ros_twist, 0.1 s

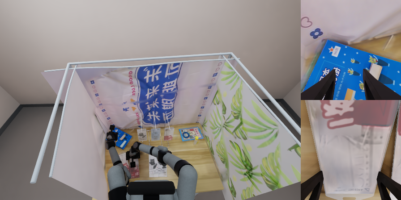R 369 165 12, 3 0 -100, -10 100 0, 77. L 576 341 106, 76 -15 -64, -19 -98 0, 38. Camera -117 -12 1316, 68 0 -74, -2 -100 -3

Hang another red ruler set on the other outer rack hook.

right_twist: {linear: {x: 0.014, y: 0.007, z: 0.018}, angular: {x: -0.06, y: -0.01, z: -0.01}}
right_gripper: {position: 0.069}
left_twist: {linear: {x: 0.000, y: 0.000, z: 0.000}, angular: {x: 0.00, y: 0.00, z: 0.00}}
left_gripper: {position: 0.039}
